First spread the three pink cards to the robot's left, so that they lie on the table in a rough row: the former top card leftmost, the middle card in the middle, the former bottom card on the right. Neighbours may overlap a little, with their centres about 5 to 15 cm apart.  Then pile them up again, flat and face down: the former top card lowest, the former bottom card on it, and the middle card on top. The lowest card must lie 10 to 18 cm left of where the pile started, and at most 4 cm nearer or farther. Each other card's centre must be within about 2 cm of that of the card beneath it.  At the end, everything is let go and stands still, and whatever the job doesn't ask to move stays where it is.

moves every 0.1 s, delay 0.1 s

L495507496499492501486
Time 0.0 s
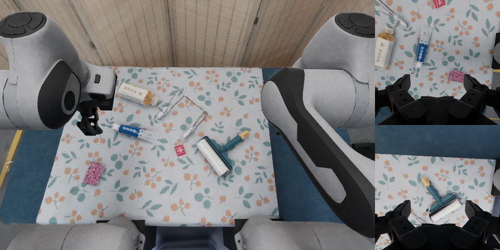C567 R558646315498600499501500400085e558559197 L433644316499600501499501400085e433559197

L491514493498484503486
L485523489497483503476
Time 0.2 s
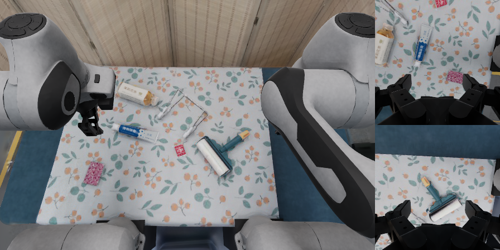C567 R558646315498600499501500400085e558559197 L431646314497600499511499401073e435559197

L483526489498485503485
L486521491499490502487
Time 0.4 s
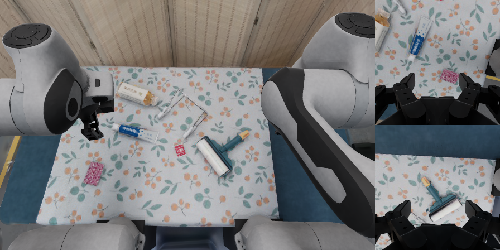C567 R558646315498600499501500400085e558559197 L429650312496600497520498402067e436559197

L486521491499489503481
L486523490498486503487
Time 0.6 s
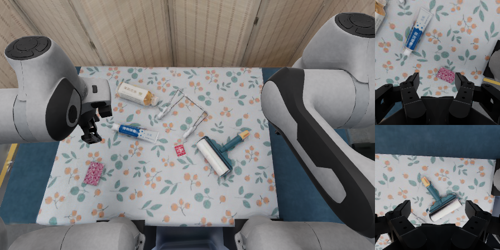C567 R558646315498600499501500400085e558559197 L425656310495600495530497405055e438559197

L486521491498490502490
L487522492499489502485
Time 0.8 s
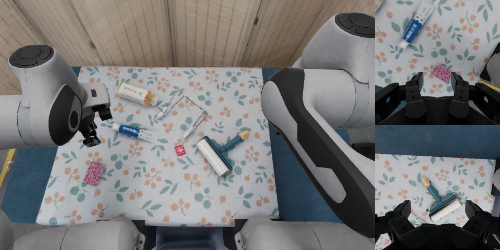C567 R558646315498600499501500400085e558559197 L423660307494600493537496407045e439559198

L485523491499485503486
L487521491498490503490
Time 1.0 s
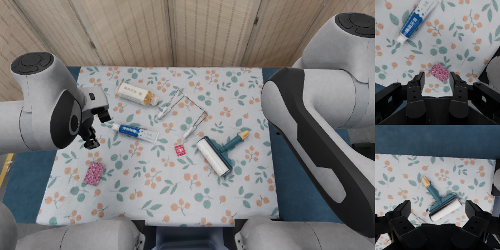C567 R558646315498600499501500400085e558559197 L419665305493599491549496413032e441558200

L488522493498490502485
L487523492498486503487
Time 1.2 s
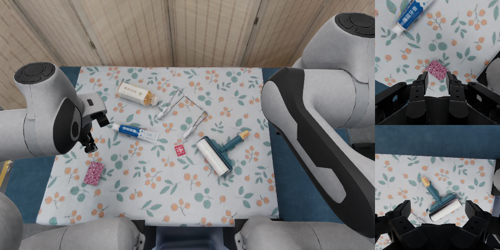C567 R558646315498600499501500400085e558559197 L417669303492599489555495417031e442557203

L487521492499489502487
L488523492499489502484
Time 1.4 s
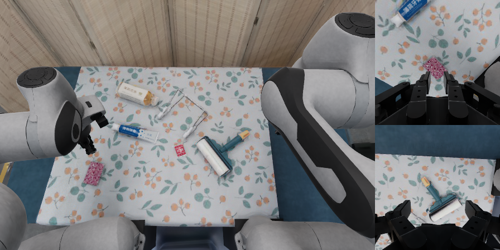C567 R558646315498600499501500400085e558559197 L414675301492599487562495422017e442556205

L487523492498486503490
L488521493498490502493
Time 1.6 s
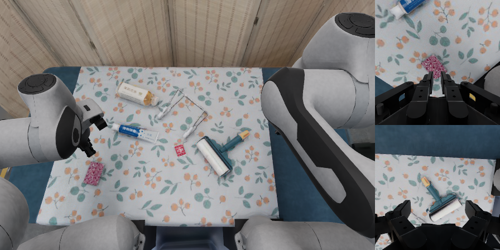C567 R558646315498600499501500400085e558559197 L412677300492599486568495427010e442556208

L488523494499490502500
L487523492499485503500
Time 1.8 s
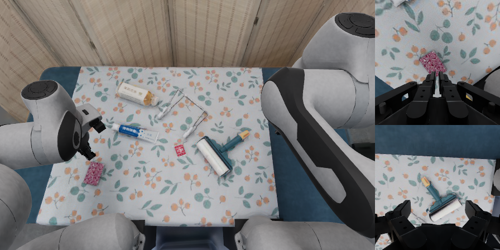C567 R558646315498600499501500400085e558559197 L410682298492598484574495433007e442554213

L489520492498490503500
L489522494498490502500
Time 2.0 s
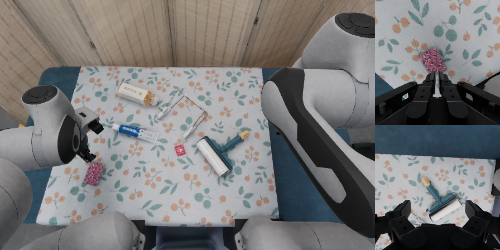C567 R558646315498600499501500400085e558559197 L406689295492598481581496442007e442553218

L488523493498485503500
L489521493498490502500
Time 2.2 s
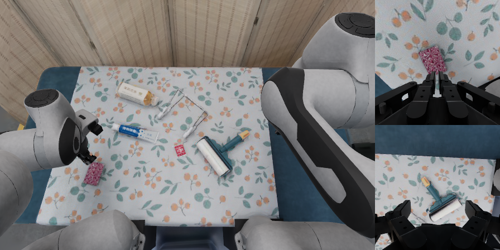C567 R558646315498600499501500400085e558559197 L404692294492597479587497452007e440552224

L491521495499491502500
L492517496499489503500
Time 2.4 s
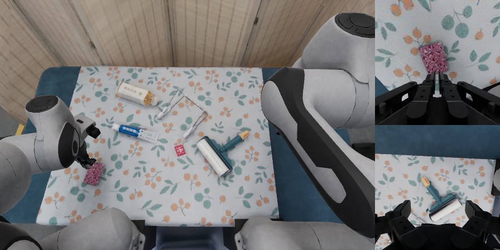C567 R558646315498600499501500400085e558559197 L403696293493597478589497455007e438551229

L490520493498490502500
L494514497499494501500
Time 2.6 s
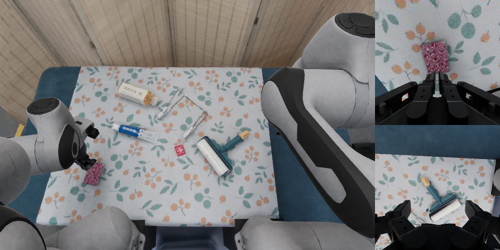C567 R558646315498600499501500400085e558559197 L401699291493597476593498463007e436551233

L495508500500495501500
L496507499499495502500
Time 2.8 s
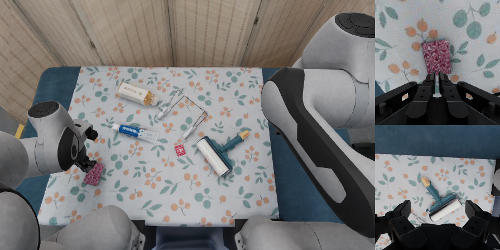C567 R558646315498600499501500400085e558559197 L400702291493597475594498467007e434551237

L495511497499495501500
L496510499499496501500
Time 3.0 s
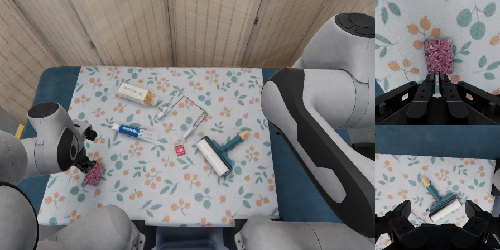C567 R558646315498600499501500400085e558559197 L399704290493596474596499471007e433552239

L496507499500496501500
L497506498499496501500
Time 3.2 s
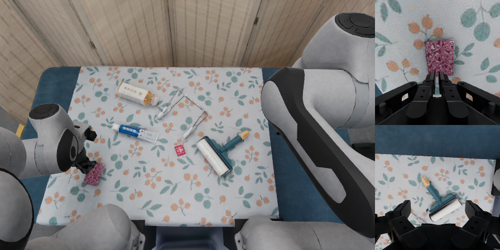C567 R558646315498600499501500400085e558559197 L399705289494596474597499474007e431552241

L497507499500497500500
L497508499500497500500
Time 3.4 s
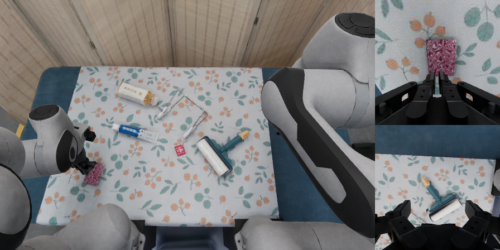C567 R558646315498600499501500400085e558559197 L398707289494596473597499477007e430552243

L497505500
L499502500
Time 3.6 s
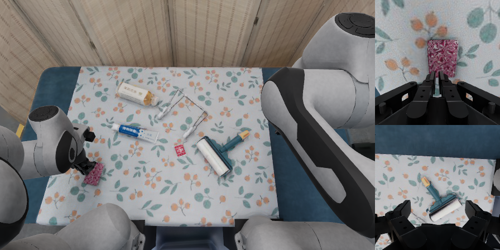C567 R558646315498600499501500400085e558559197 L398708288495596473598499479007e428552244

hold
hold
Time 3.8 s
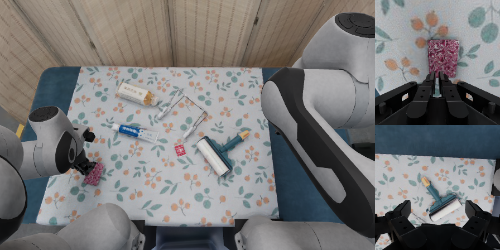C567 R558646315498600499501500400085e558559197 L397708289495596473598499479007e428552245

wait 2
L501503500
L501506500
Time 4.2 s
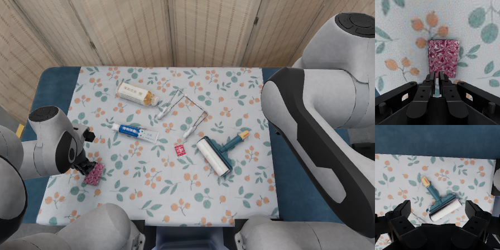C567 R558646315498600499501500400085e558559197 L397708289495596473598500479007e428552245

L501507501499499501500
L501508501
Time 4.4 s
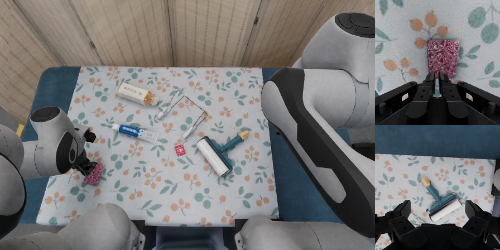C567 R558646315498600499501500400085e558559197 L398709289494596473598500479007e427553246

L500507502
L500506501
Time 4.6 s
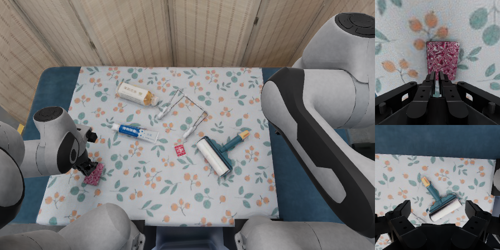C567 R558646315498600499501500400085e558559197 L398711289494596472598500479007e426553248

L499505500
L499504500
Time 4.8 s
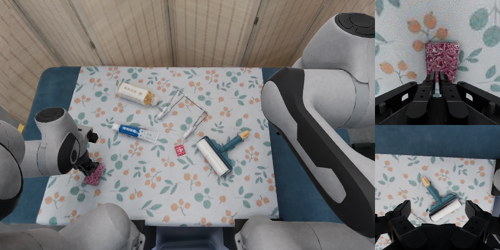C567 R558646315498600499501500400085e558559197 L398712289494596472598500479007e425554249

L500505500
L500506501
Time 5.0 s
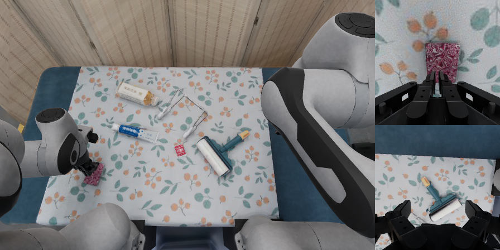C567 R558646315498600499501500400085e558559197 L398712289494596472598500479007e424554250

L499506501
L498505501
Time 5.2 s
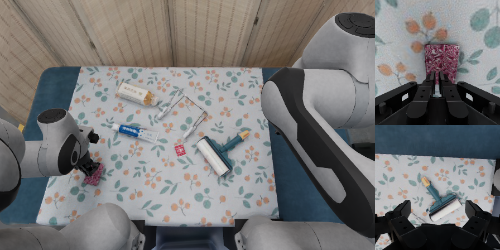C567 R558646315498600500501500400085e558559197 L399713289494596472598500479007e423554251

L498505500
L499505500
